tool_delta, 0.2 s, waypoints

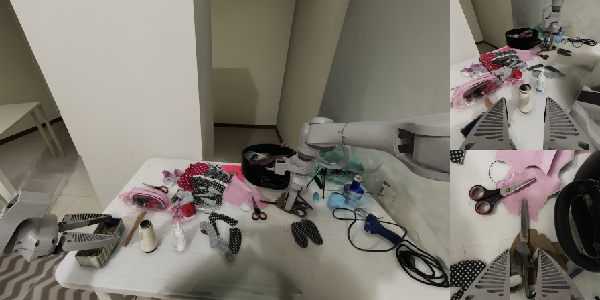R 282 593 579, -8 100 2, 28 0 96, 54. L -317 445 332, 63 57 52, 64 0 -77, 79. Base. Camera 616, 1 50 87, 100 -1 0

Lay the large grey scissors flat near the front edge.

R498496506501500501501 L500500499500500500501 B499500500
